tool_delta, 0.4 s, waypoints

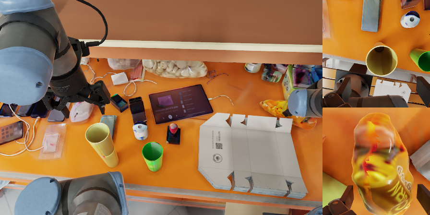R 482 713 528, -17 95 25, -83 0 -55, 87. L -222 460 345, 0 100 2, 99 0 10, 88. Camera 769, -4 79 61, 100 5 0

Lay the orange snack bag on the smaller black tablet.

R501501510500500500481 L500500500500500500499
